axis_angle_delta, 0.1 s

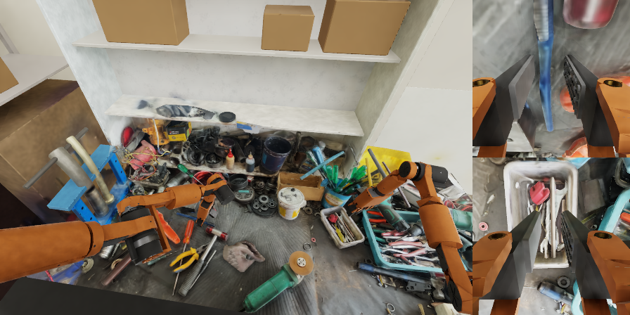R 613 -385 142, 19 8 -98, 36 -93 0, 20. L 562 236 17, 5 25 -97, -97 23 1, 29. Base. Head 8 44. Camera 55 10 924, 72 10 -69, 14 -99 0

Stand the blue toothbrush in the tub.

right position: 0.0 0.0 0.0; rotation: 0.37 0.81 -0.46 0.1; gripper: 2.1
left position: 0.1 0.0 0.0; rotation: 0.34 0.47 -0.81 0.3; gripper: 2.8
base: 0.0 0.0 0.0
head: -0.1 -0.1
